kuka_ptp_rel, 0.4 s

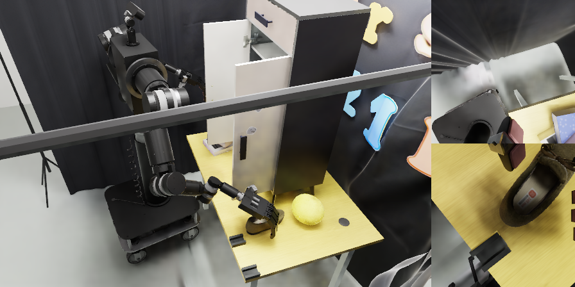R joints 84 -50 -105 -72 135 -41 -71, 376 -766 103, 81 23 -54, -14 -81 -56, 105, tips -35 87 165, 34 198 218, 32 226 194, 32 245 163. L joints 75 114 51 105 -29 -78 -109, 460 292 269, -13 -81 -57, -72 -32 62, 117, tips -34 -92 163, 55 -219 212, 49 -245 186, 47 -261 153. Torso joints 54. Base. Camera -342 -1675 1475, 37 70 -62, 89 -46 0

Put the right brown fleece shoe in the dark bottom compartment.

R: PTP_REL {A1 3.68, A2 -2.39, A3 -3.89, A4 11.15, A5 -9.34, A6 3.47, A7 11.29}
R: GRIP(105.2)
